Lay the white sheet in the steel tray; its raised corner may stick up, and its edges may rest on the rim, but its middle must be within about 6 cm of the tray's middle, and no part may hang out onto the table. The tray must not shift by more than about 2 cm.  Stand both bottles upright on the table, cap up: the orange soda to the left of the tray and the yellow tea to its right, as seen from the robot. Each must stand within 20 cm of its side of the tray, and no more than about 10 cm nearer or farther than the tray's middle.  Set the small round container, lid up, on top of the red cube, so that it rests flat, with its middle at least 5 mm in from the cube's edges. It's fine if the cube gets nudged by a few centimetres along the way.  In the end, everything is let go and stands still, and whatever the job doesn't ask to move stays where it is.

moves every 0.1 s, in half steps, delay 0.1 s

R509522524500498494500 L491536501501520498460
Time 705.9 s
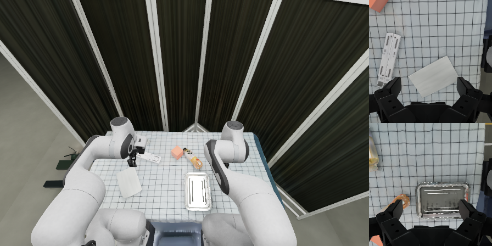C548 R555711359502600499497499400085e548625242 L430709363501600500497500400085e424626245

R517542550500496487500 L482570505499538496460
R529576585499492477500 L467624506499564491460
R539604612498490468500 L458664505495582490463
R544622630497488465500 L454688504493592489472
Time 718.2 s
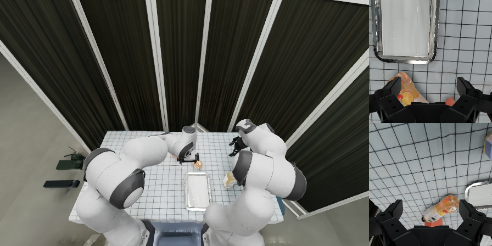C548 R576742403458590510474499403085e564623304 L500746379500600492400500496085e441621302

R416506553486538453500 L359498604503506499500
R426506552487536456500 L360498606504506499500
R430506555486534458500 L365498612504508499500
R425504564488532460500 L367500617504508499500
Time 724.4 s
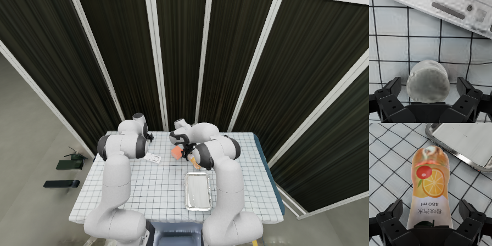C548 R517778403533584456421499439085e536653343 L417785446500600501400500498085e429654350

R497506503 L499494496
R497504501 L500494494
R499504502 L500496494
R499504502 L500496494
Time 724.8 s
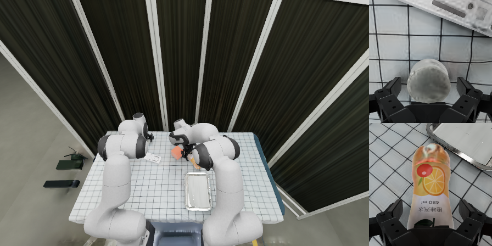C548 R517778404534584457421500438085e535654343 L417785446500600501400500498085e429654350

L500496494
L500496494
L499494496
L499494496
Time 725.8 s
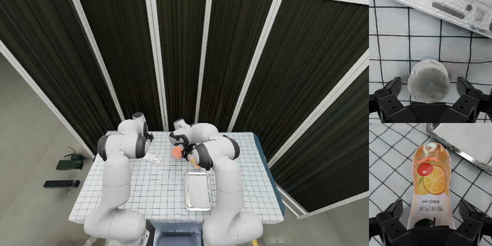C548 R517779404534584457421500438085e535654343 L417784446500600500400500498085e429654350

L499502496
hold
hold
hold
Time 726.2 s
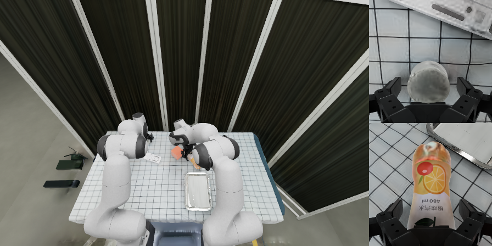C548 R517779404533584457421500438085e535654343 L417784445500600500400500498085e429654349

hold
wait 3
R501498498500500500460 L499500502500500500460
R501498498500500500460 L499500502500500500460
R501498498500500500460 L499500502500500500460
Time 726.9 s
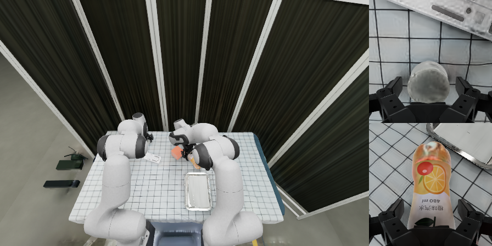C548 R517779404533584457421500438072e535654343 L417784445501600500400501498073e429654349

R501498498500500500460 L499500502500500500460
R501498498500500500460 L499500502500500500460
R501498498500500500460 L499500502500500500460
R501498498500500500460 L499502502499500502460
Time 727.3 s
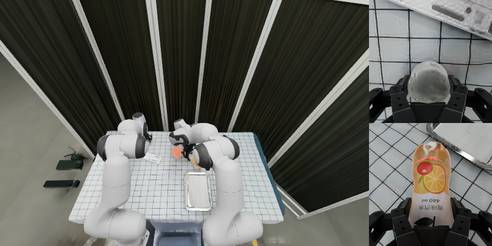C548 R517779404533584457421500438058e535654343 L417784445501600500400501498057e429654349

R501498498500500500460 L499502502499500502460
R501462496503498503490
R499424496507494504490
R498368493511488510490
R499320489515484513490 L499500502
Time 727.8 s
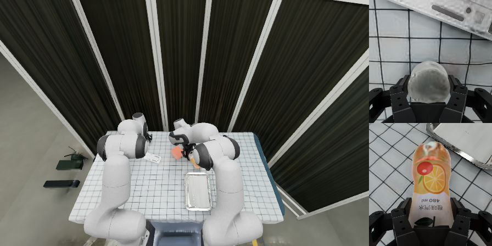C548 R516775405533585459422500437058e536650340 L417784445501600500400501498057e429654349

R497288478519476519490
R497276465522474522490
R484290438527464532490 L514468496
R475310421534454543490 L526434490
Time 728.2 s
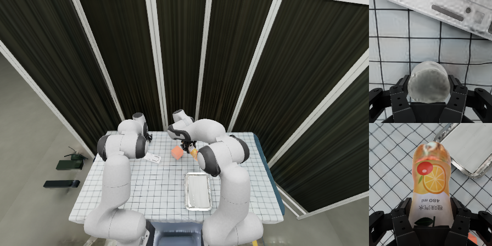C548 R513746406529592473431500428058e539635324 L417784445500600500400500499057e430652348

R466356405537446554490 L552386477
R464392396540442559490 L571348464
R468428393537444560490 L603352441
R471448396535446562490 L628374422
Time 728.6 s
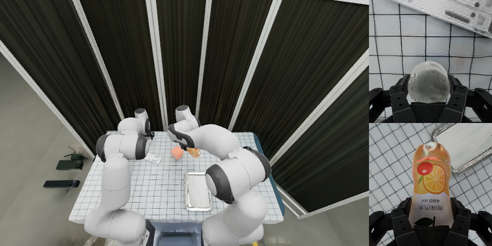C548 R504728396505600493454496411058e543621298 L427767445500600500400500499057e433646342

R471460402532448563490 L648422405
R468462412530450562490 L660464396
R462464416525450565490 L664490396
R455466418523450566490 L663502399
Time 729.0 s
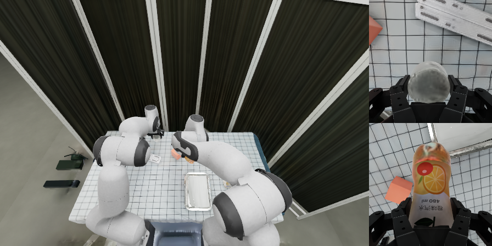C548 R498726383478598499477494403058e545617280 L448758435500600499400500499057e438637333

R447470416517448571490 L655500411
R442476414514448574490 L647498422
R437482408505446575490 L624498435506498500490
R432484404498446577490 L601502447506498500490
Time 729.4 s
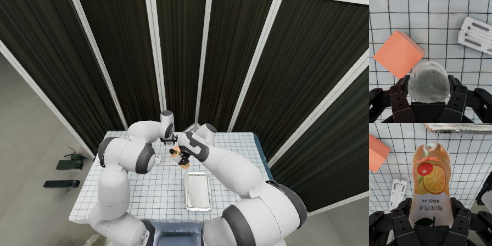C548 R490725370448585493507496400058e550617273 L474759422500600497400500500057e444634327

R434524413493450573490 L566516465506498500490
R437564427490454568490 L539528477506498500490
R454612460493470548490 L516534488506496500490
R469642486494484532490 L505538497506496500490
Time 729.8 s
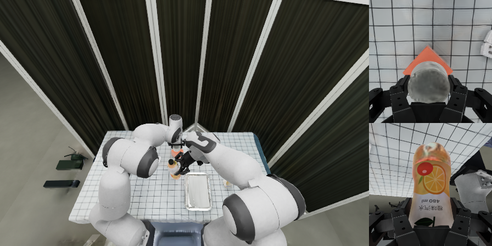C548 R482733353427561470536498407058e549618283 L486761415500600497400500500057e448634326

R479636506498494520490 L503536503
R483616520500498513490 L504532506
R484584530503502509490 L506522506
R484562535506504508490 L506514506
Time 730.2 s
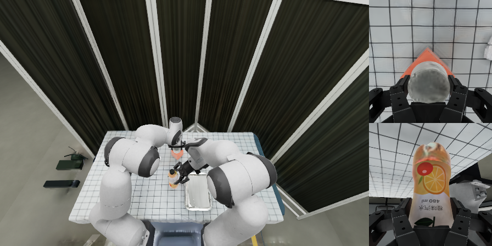C548 R481752350425556464541496409058e543621301 L486765415500600498400500499057e449635327

R485542533506506506490 L506508506
R486532529507506504490 L506506506
R488522525507506504490 L505506504
R486516523507506504490 L501506503
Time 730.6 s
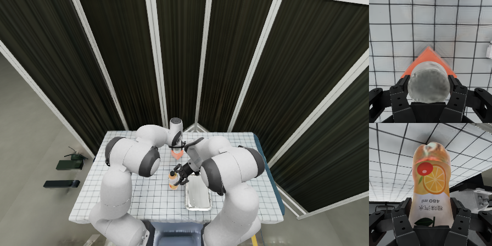C548 R481761352425555464541496409058e539625310 L487766415500600500400500498057e449635327

R487506521507506504490 L497504501
R489504520507506504490 L495502503
R490504518507504504490
R492502518506504502490
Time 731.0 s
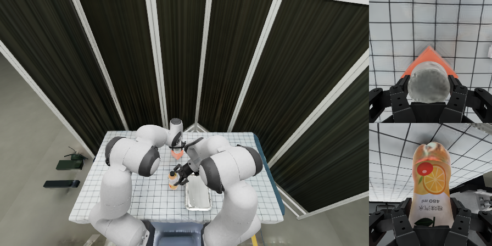C548 R480762352424554464541497409058e538626312 L486767416500600500400500498057e449635328

R492502518506504502490
R492502518506504502490
R493502517506504502490
R496502511
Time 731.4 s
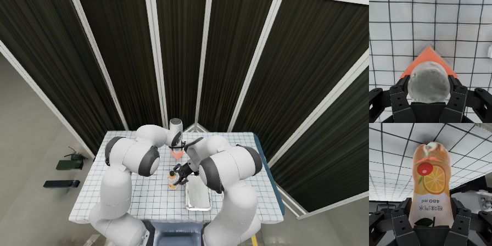C548 R479762353423554466540499408058e538626312 L486767416500600500400500498057e449635328

R500502506
R503502503
R503502503
R504502501
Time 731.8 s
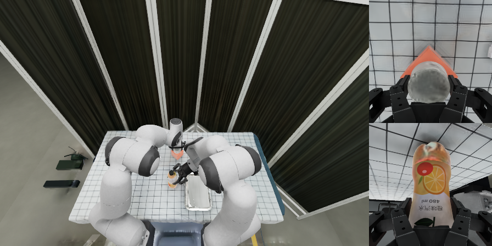C548 R479762354423554467539500408058e538626312 L486767416500600500400500498057e449635328

hold
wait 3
R502502501500500500527 L500498500500502500528
R502502501500500500527 L500498500500502500528
R502500501500500500527 L500498500500502500528
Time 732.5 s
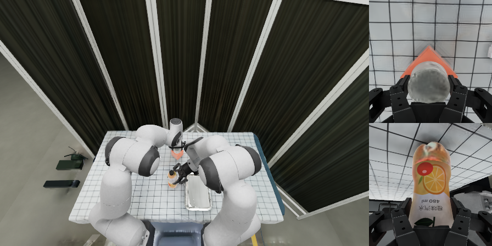C548 R479762354423555467539500408065e538626312 L486767416500600500400500498064e449635328

R501500498500500500520 L500498500500502500521
R527480507498500499512 L500460500500502500513
R553460517 L500422500500502500505
R591428532 L501370498
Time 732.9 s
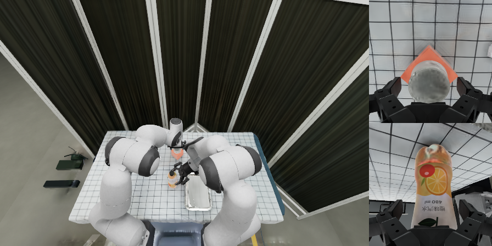C548 R480762356423555468538501408085e539626312 L487765416500600501400500498085e448635327

R617396540 L500330494
R609382533495498503500 L497330489
R590382521495498503500 L496348486
R551414500493498502500 L495404484
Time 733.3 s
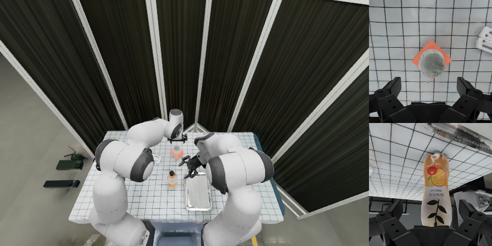C548 R496752364422556470538503407085e545623308 L488744418501600502400501499085e444629319

R522446484492496499500 L493456483493498502500
R504472474490494499500 L495492484493498502500
R501486471490494499500 L495506488493498502500
R502490473490494499500 L495508488493498502500
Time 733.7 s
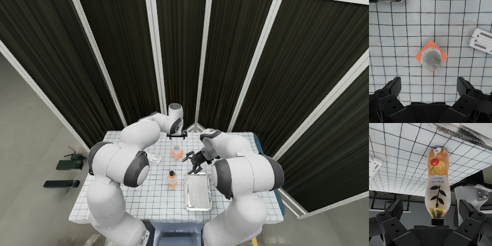C548 R500744366421555471537504407085e548621303 L487734417501600502400501500085e442626315

R502492473490494497500 L497506491495498503500
R502492480494496498500 L498506493
R502492486 L501504496
R502492492 L501502498
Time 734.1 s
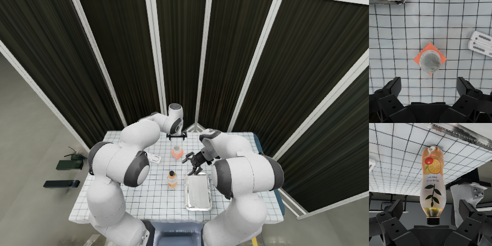C548 R500744364423555468539500408085e548621302 L487735416500600500400500500085e442626315

R502494494
R503496497
hold
hold
